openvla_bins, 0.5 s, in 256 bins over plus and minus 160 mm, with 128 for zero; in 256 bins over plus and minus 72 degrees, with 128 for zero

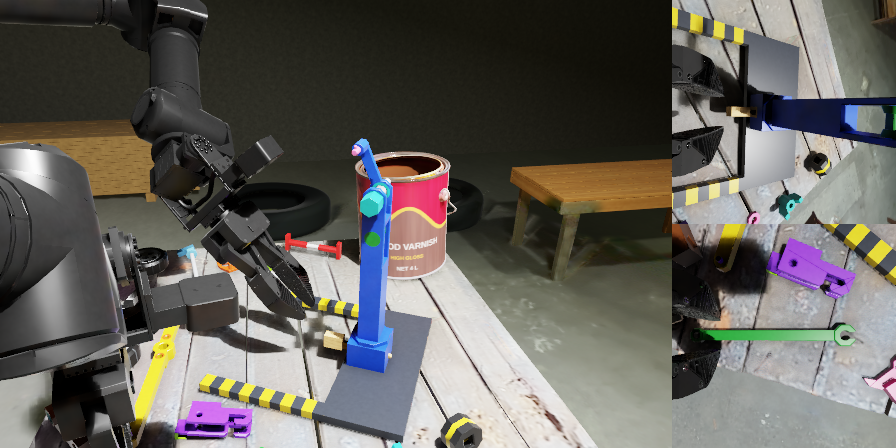R -206 263 486, 1 91 42, 41 38 -83, 29. L -45 114 690, 66 75 8, -30 36 -88, 30. Camera 467, 0 -91 -41

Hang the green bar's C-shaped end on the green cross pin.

128 131 130 128 128 128 80 128 128 128 128 128 128 83
